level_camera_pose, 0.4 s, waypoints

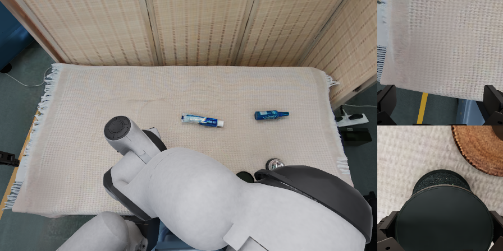R -181 787 182, 0 100 0, 34 0 -94, 82. L -562 593 114, 0 100 0, 99 0 14, 85. Camera 876, -1 93 37, 100 1 0
R455697295500600500534500406082 L359648278500600500599500514085

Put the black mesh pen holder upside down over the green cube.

R454698296500600500534500406085 L359648278499600500599500514085
